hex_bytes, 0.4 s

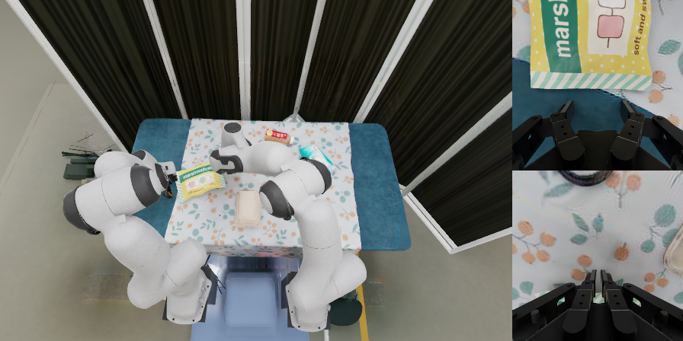R -112 1194 637, -11 99 -7, 34 -3 -94, 8. L -390 1205 536, 13 99 4, 34 -1 -94, 64. Camera 1237, 2 88 47, 100 -2 0

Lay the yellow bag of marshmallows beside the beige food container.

8018068017F77FF801E7F8008087FE8008008003FD
